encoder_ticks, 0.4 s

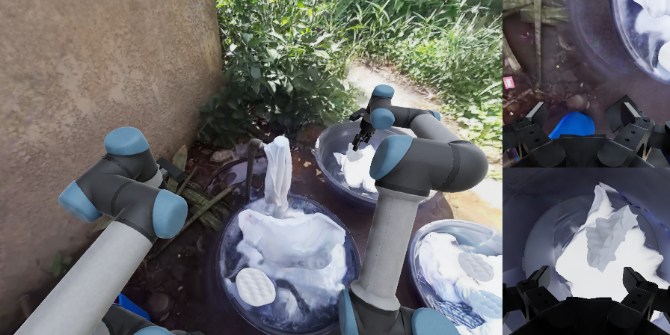R joints -200 -46 64 -108 -90 -55, 764 -470 222, -1 1 -100, 58 -81 -1, 84. L joints -204 -116 117 -89 -91 17, 322 331 417, -4 0 -100, -66 -75 2, 85. Camera -46 80 1026, 66 -1 -75, -5 -100 -3
-227,1528,2778,824,1025,1417,84,-277,724,3380,1036,1012,2238,85

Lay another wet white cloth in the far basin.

-223,1507,2794,825,1027,1417,85,-277,724,3380,1036,1012,2238,85
